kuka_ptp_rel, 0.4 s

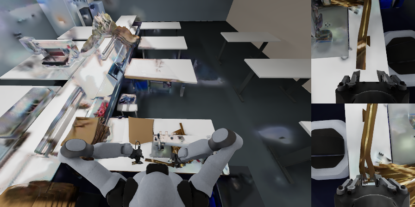R joints -111 -60 47 135 82 -24 -3, 239 -154 59, 0 14 -99, 100 -6 -1, 27. L joints 106 38 -45 -134 -58 22 19, 256 140 94, -2 -35 -94, -100 5 0, 42. Camera -42 -5 1266, 65 3 -76, 3 -100 -2

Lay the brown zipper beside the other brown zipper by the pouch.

R: PTP_REL {A1 -4.86, A2 -12.96, A3 13.79, A4 -4.95, A5 11.09, A6 -2.08, A7 1.76}
R: GRIP(0.0)
L: PTP_REL {A1 1.43, A2 0.86, A3 -2.29, A4 -1.03, A5 -1.54, A6 1.68, A7 -1.87}
L: GRIP(42.1)
